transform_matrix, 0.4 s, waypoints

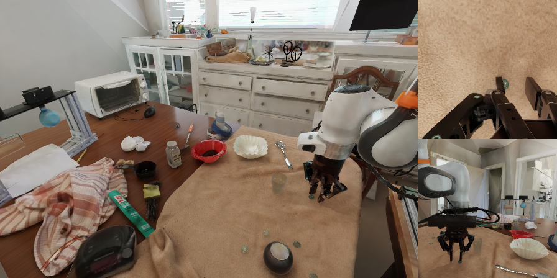R 340 -32 33, -1 -1 -100, -78 62 0, 32. Camera 387 525 529, 45 -72 -52, -86 -52 -3
matrix: -0.623 -0.782 -0.007 0.340 -0.782 0.623 -0.008 -0.032 0.011 0.001 -1.000 0.033; gripper: 0.032

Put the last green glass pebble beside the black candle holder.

matrix: -0.620 -0.785 0.002 0.350 -0.785 0.620 -0.006 -0.035 0.003 -0.005 -1.000 0.023
